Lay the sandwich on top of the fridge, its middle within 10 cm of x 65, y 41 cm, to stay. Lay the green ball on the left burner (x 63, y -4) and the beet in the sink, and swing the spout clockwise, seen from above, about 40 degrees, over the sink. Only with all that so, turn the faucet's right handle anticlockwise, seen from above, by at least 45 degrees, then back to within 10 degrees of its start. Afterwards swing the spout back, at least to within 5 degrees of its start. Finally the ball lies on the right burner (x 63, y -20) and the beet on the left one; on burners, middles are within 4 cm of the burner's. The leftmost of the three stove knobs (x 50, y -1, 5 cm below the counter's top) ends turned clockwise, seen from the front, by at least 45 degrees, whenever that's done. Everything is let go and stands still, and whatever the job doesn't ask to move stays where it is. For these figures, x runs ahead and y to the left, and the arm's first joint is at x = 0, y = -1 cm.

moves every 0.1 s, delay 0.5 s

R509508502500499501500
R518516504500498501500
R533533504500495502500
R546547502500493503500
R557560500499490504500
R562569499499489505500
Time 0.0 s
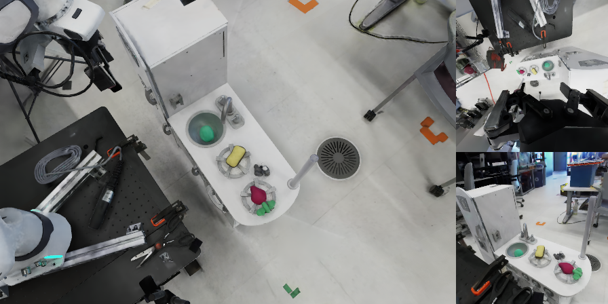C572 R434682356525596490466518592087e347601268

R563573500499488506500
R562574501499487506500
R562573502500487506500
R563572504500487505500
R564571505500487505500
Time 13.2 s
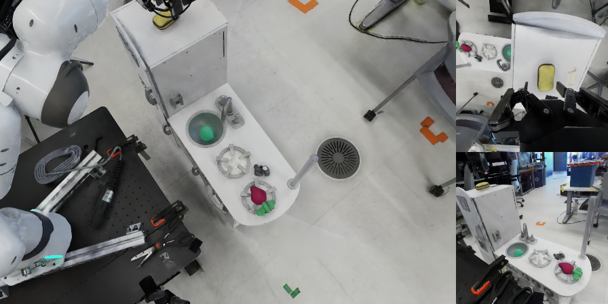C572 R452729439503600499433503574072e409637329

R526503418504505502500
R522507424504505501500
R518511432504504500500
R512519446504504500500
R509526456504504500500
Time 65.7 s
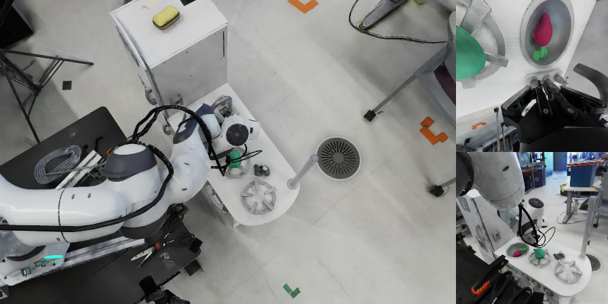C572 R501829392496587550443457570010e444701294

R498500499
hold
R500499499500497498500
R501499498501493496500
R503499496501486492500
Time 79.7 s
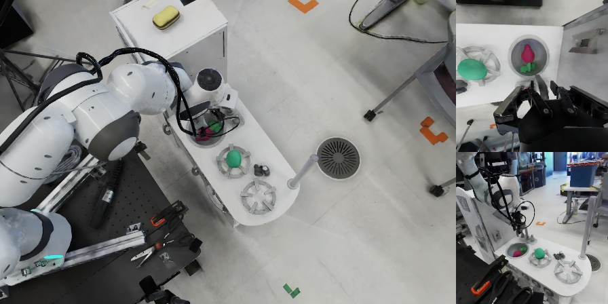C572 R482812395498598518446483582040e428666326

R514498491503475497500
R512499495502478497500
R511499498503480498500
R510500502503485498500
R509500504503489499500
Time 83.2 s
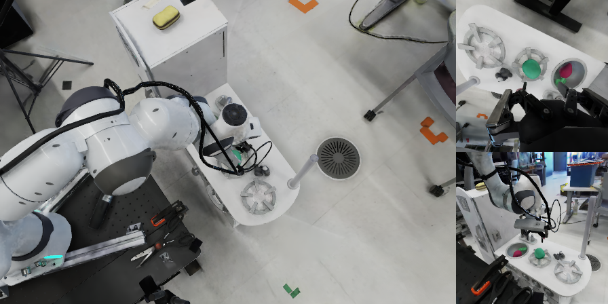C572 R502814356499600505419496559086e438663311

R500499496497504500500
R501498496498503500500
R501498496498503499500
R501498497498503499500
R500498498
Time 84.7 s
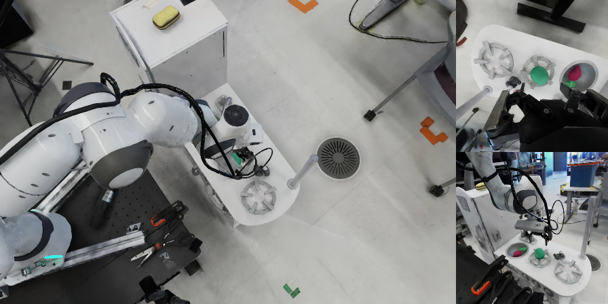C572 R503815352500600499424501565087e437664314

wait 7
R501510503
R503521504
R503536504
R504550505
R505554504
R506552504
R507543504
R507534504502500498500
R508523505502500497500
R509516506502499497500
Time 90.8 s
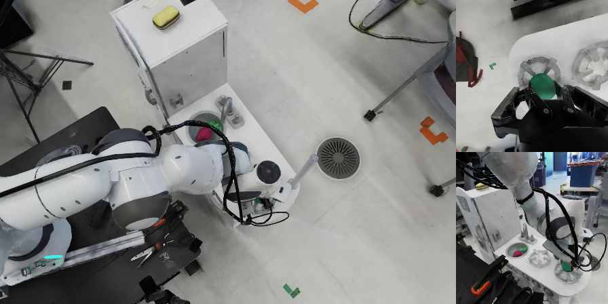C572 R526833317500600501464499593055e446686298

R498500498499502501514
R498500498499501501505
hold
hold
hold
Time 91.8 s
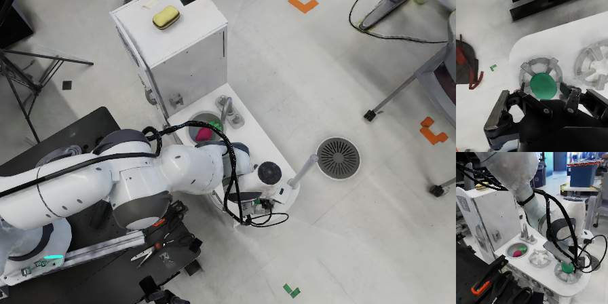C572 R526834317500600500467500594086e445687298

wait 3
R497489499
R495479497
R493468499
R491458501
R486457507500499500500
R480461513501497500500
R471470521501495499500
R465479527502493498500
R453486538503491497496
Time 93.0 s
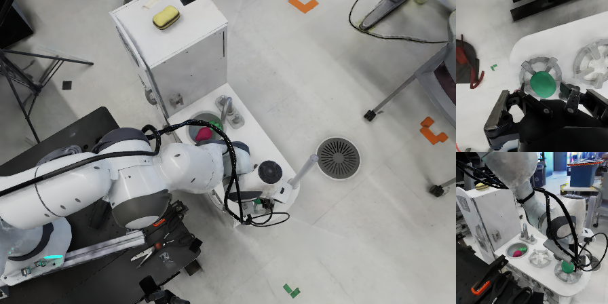C572 R527830316500600500467500594086e445683299

R444490547504489497500
R435492555504486496495
R431491559505484496500
R429490561505483495500
R430489561505483495500
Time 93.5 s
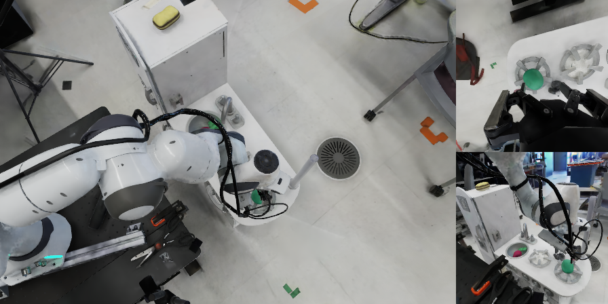C572 R522822324502600501463499593086e443673303

R434492561504483495500
R437496563504483495500
R444502563504483494495
R450508563505484494495
R460514557505486494495
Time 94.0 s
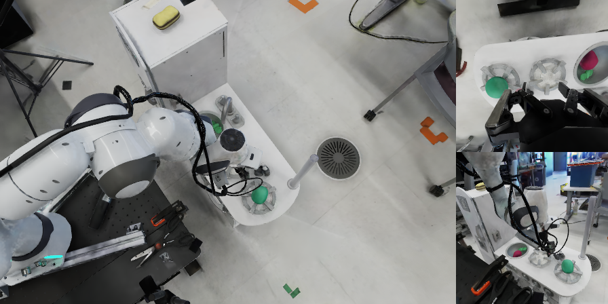C572 R500824348506600508449496586081e438669313

R467519552505487495500
R478518543504490496500
R485517538504491496500
R491512529504493496500
R493508522503495497500
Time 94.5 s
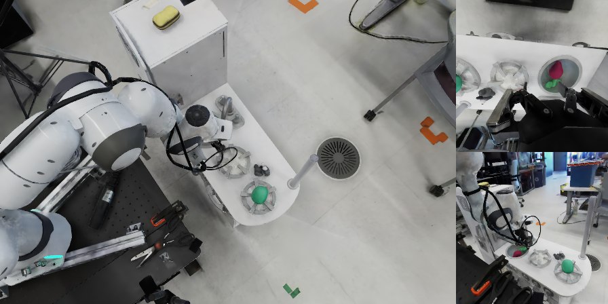C572 R479826372509599513434496575076e430670324

R496504514503496497500
R499500510502497498500
R500498508502497498500
R500497507502497498500
R499498506502497498500
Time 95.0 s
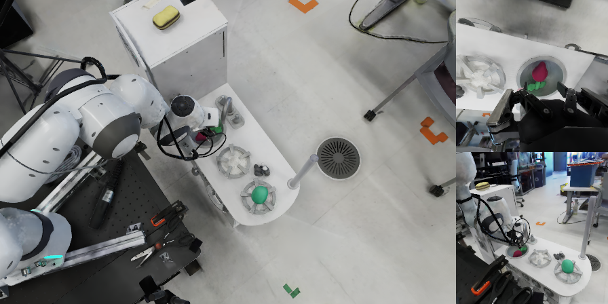C572 R472832383510598516428496569075e425676331

R499498506502497498500
R498498505502498499500
R498499503
R498499502
hold
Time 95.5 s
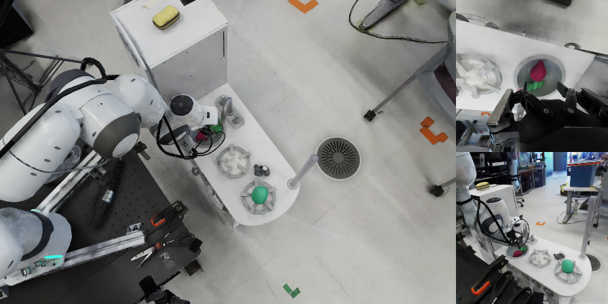C572 R472833385511598517427497568075e425678331

hold
hold
hold
hold
R498499499
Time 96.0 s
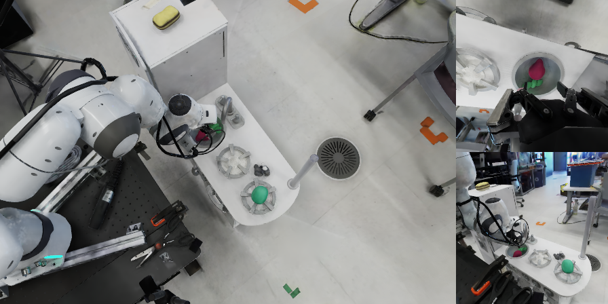C572 R472833386512598519426496567075e425678331

R498500499
hold
hold
hold
hold
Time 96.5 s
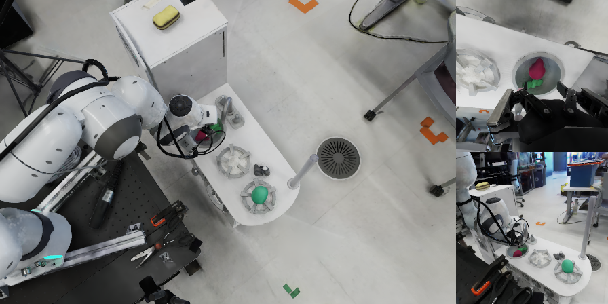C572 R472833386512597519426496567075e426678330

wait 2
R504509502500499499500
R508520504
R510535504501498497500
R512548504501498496500
R511550503501498496500
R511548503501498496500
R509538503501498496500
R508529504501498497500
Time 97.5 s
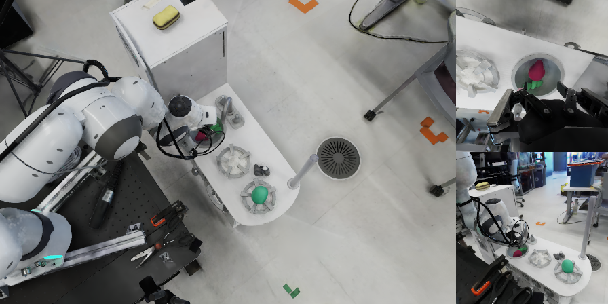C572 R472836386512597519426496567075e425683330

R509518505501498497500
R509511505501498498500
R509506505500498498500
R508504504
R507504503500498498460
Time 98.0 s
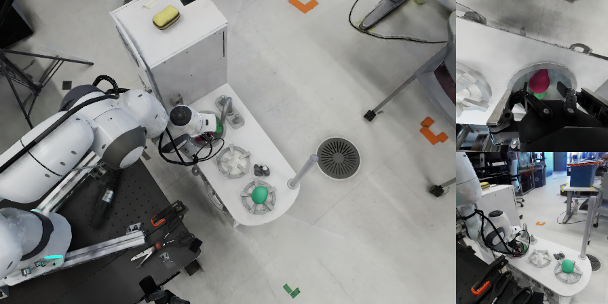C572 R471849385513597520426496567075e425693330

R506504502500498498460
R505505502500498499460
R504504501500499499460
R502503501499499500460
R501501500499500500460
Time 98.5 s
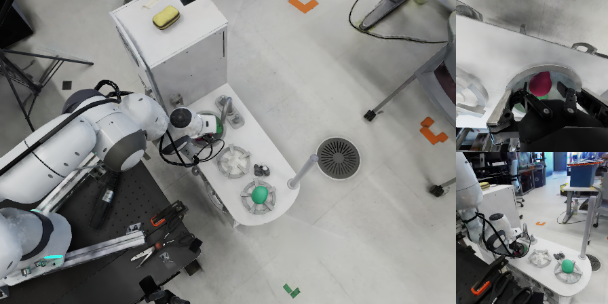C572 R472851385514597521425497566073e424697329

R500501499499500500460
R499500499499500500460
hold
hold
hold
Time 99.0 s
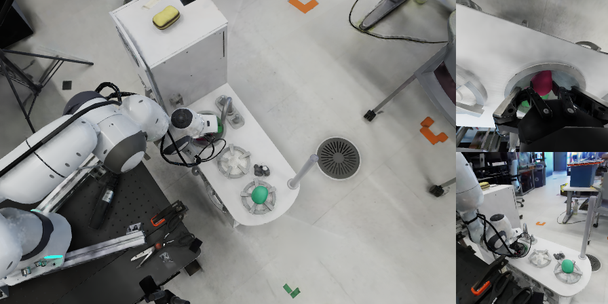C572 R474852386515597521424498565048e424699329

hold
hold
hold
hold
hold
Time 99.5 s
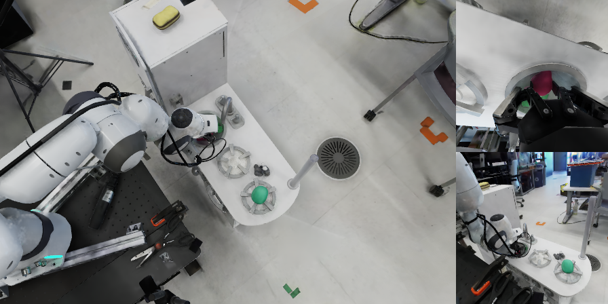C572 R474852386515597520424498565048e424698330

R496488497
R493477495
R493460494
R493445493
R496440490
R497440485
R500447475499497502490
R502454466498494502490
R507459454496490503490
R510462448496487504490
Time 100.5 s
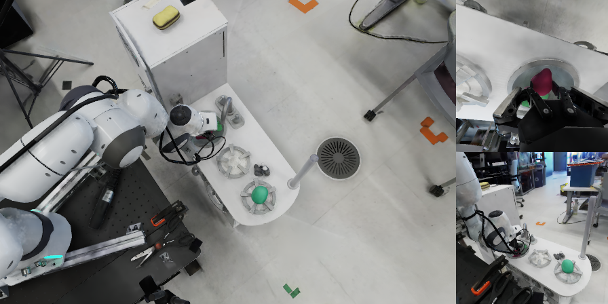C572 R474844386516597520424498565048e425690330

R516466446495484504490
R522469448496483505490
R531475452496483505490
R538480457496482505490
R541486465497483504490
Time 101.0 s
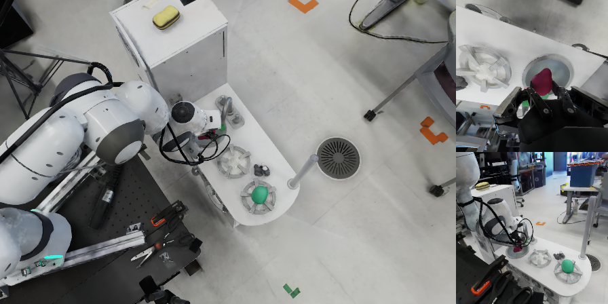C572 R478830376514598517421500562048e430675325

R543491473498484503490
R536498483499487502490
R530504490500488501490
R519513499501491501490
R512521504502493500490
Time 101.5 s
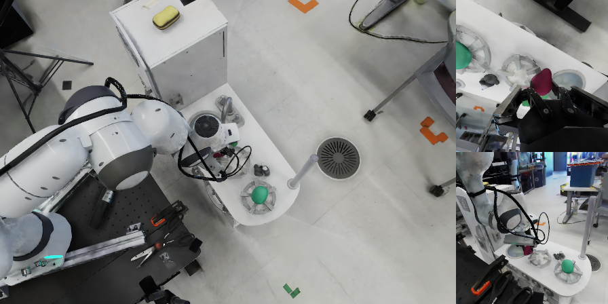C572 R492824356506599510412500548048e438668312

R506525506502495500490
R504526507503496499490
R503522505503496499490
R502518505503496499490
R504511505503496499490
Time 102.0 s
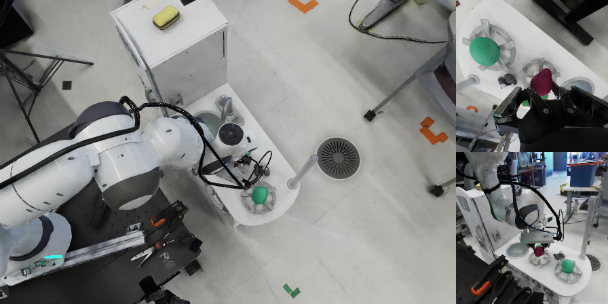C572 R502825348502600507408499539048e442671305

R505505506503496498490
R506501506503497498529
R505500506503497498529
R505500506503497498529
R504500505503497498521
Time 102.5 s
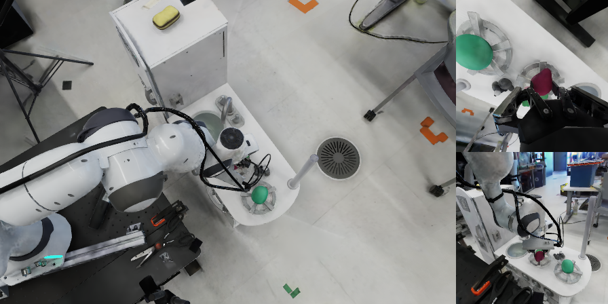C572 R501833348501600507408498538047e443677305

R504500505503497499512
R503500503
R502500501
hold
hold
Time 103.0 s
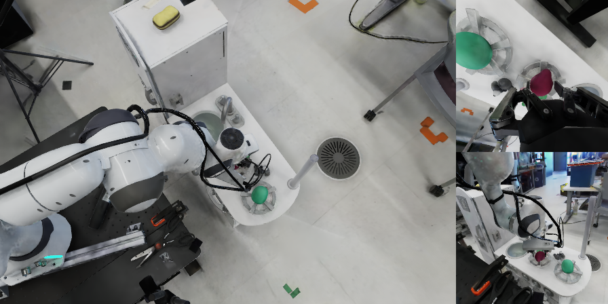C572 R502833349502600508407499537074e443678305

hold
hold
hold
hold
hold
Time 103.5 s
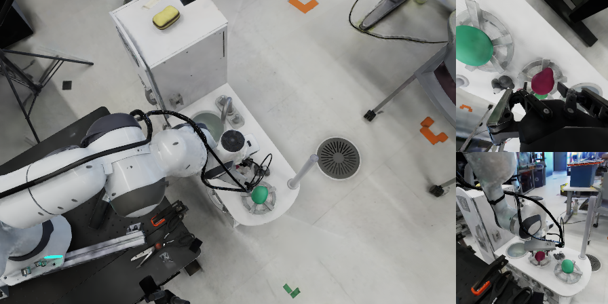C572 R503833349502599510406498535076e444679303

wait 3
R497489498
R495478496
R493468496
R491459495
R487461494499504501500
R484466493499508502500
R476474492500517503488
R471480491501525503488
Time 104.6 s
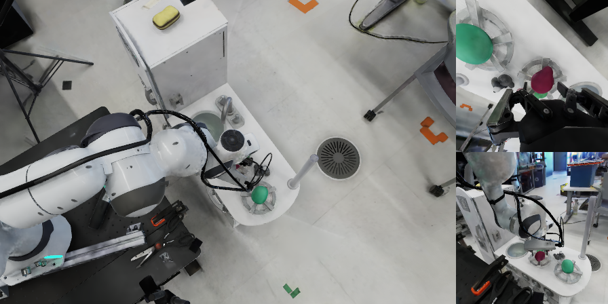C572 R503831350503599511406499535076e444677303

R465486489502531504480
R462489487501533504490
R463490485501532504484
R466490484500530504493
R471489485500526503490
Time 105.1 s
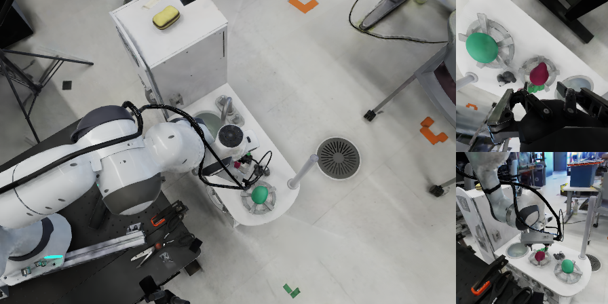C572 R500822350503599511411497545064e443668304

R476488486500522503500
R482488487499516502500
R486488489499512502500
R490489491499508501500
R492489492499506501500
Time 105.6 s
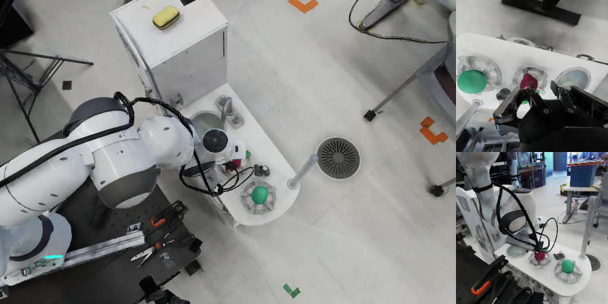C572 R489823349503599514432492573046e441664305

R493490493499505501500
R494490494499504501500
R494491494499504501500
R494491494499504501500
R495492495499503500500
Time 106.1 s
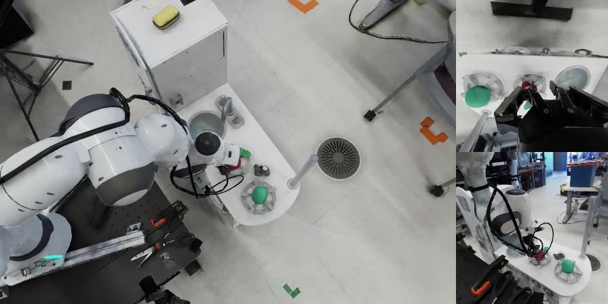C572 R486822347503599514441491580043e440662306

R497493496
R498496497
R499499498
hold
R501502500
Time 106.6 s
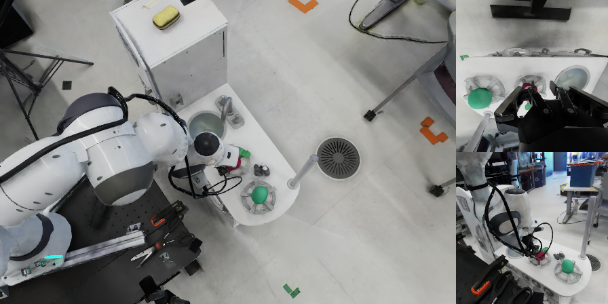C572 R485821346503599514443490582043e440661306

R502502500
R502502501
R502502501
R501502502
R501502502
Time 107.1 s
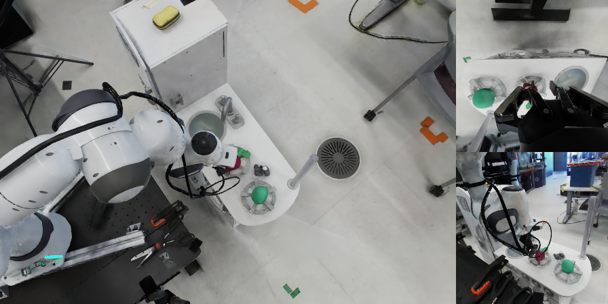C572 R484819345504599513444491582043e439659307

R501502502
R501502501
R502502501
R502502501
R502502501
R502502501
R501502501
R501502501
R500502500e500502501
R501503500e500503501
R501504500e500503503
R501505500e499505504
R501506500e499506506
R500508500501499500500e498507508
R500510499e498509509
R498511498e497511510
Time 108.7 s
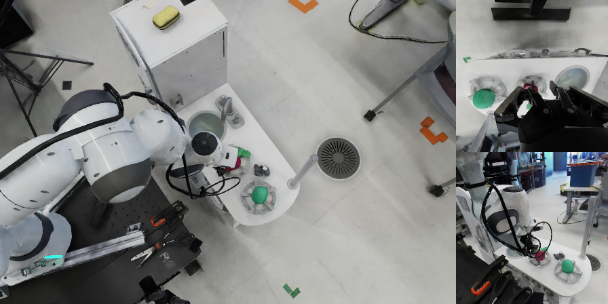C572 R485820345504599513445491583043e439660307

R496513498501498499500e497512510
R493514497e497513510
R491515497e497514510
R488516498e497514510
R486516498e497514510
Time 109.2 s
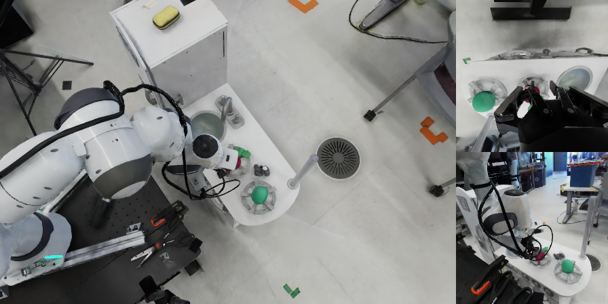C572 R485823344504599513445491583043e438662310

R484516498e497514509
R482515498e497514509
R481514498e497513508
R481513498e497512507
R482512499500499499500e498511506
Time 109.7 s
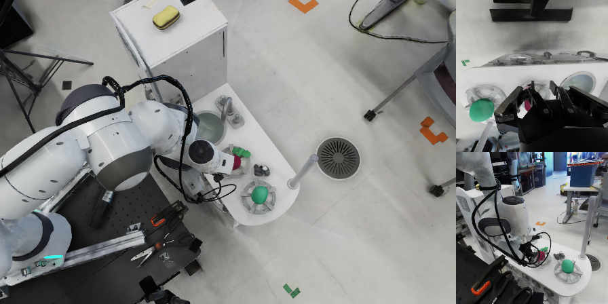C572 R481829342504599513445491583043e437666314

R484510500e498510505
R486508500499499500500e499509503
R489506501e499507502
R493504501e500505501
R496501501e500503500
